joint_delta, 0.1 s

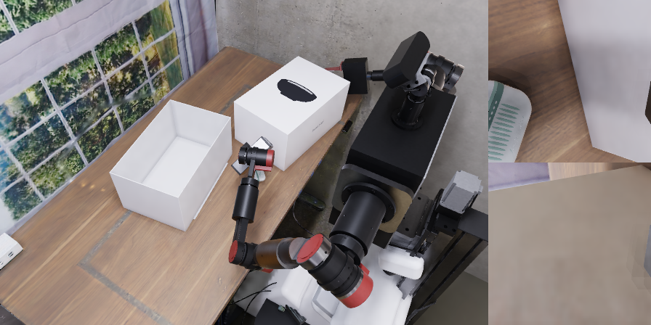R joints 98 -88 -15 -97 64 89 19, 375 -587 138, 94 15 -32, -33 7 -94, 63. L joints -121 -99 155 -85 -29 64 -50, 427 -84 97, 18 -64 -74, -39 -74 55, 62. Camera -28 759 1190, 34 -55 -76, -85 -52 0

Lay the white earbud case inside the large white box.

R499483500480491484503499 L519468484497546559541499
